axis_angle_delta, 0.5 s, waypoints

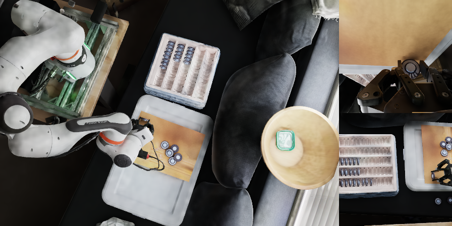R 345 -117 -154, -6 64 -77, -100 -5 4, 42. Camera 553 -318 1200, -7 20 -98, 94 34 0

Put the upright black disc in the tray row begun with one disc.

position: 0.4 -0.1 -0.4; rotation: 0.67 -0.74 -0.08 0.1; gripper: 5.5
